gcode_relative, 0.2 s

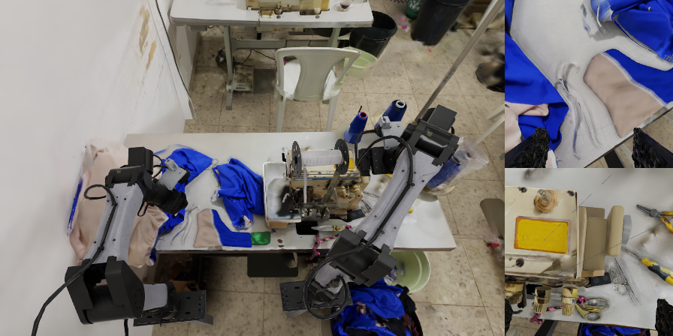R 267 -386 311, 44 1 -90, 0 -100 -1, 94. L 280 175 163, 20 -31 -93, -61 -78 13, 55. Camera -101 -34 946, 52 -3 -85, -9 -100 -2

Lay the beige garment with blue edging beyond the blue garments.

T2 G91 G1 X1.3 Y-11.7 Z-16.9 A-1.1 B0.9 C-5.2 S47.9
